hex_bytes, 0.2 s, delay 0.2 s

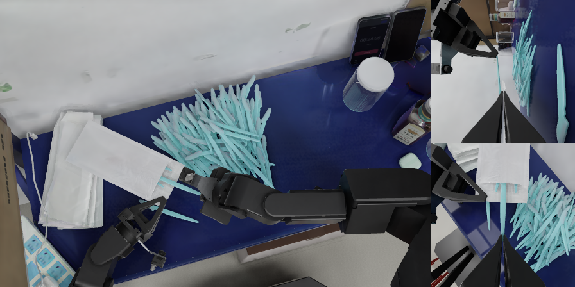R -17 1108 204, -44 88 17, 39 2 92, 2. L -115 1133 193, 72 0 70, 0 100 0, 1. Camera 1221, 0 96 28, 100 0 0

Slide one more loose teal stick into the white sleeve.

88580A8347F5805801FFF8037FA80980A80E802FFF
